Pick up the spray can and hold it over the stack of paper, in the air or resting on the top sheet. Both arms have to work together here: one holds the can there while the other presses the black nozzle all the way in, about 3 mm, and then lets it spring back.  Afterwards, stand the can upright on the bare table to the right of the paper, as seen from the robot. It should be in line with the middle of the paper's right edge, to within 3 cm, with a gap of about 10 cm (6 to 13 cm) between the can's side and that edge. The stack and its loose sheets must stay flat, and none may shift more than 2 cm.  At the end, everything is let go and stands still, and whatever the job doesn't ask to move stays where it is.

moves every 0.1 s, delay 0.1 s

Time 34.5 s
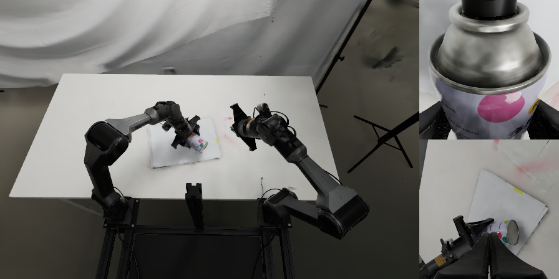C561 R528672358467579551544561434000 L487717367532595497561482577060

L500485504523513499490
L500485505523513500490
L501485506523514500490
L502484506523514500490
L504485506523515499490
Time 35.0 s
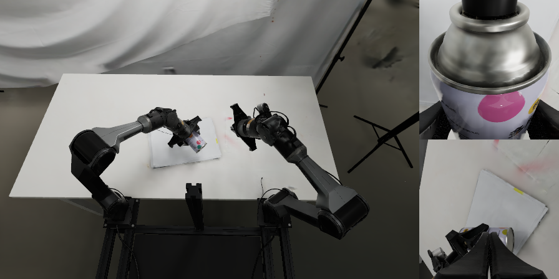C561 R528672358467579551544561434000 L487711367535592517574462555060

L506485506523515499490
L509486506524515499490
L510487506524515500490
L512488506524516500490
L513489506523517500490
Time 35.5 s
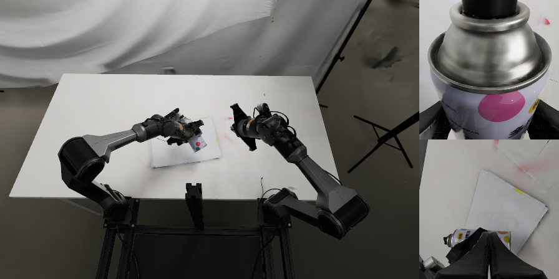C561 R528672358467579551544561434000 L489705367541584535584450523060

L515490505523517500490
L515491505523517501490
L516492505523517501490
L516492505523518501490
L516493504523518500490
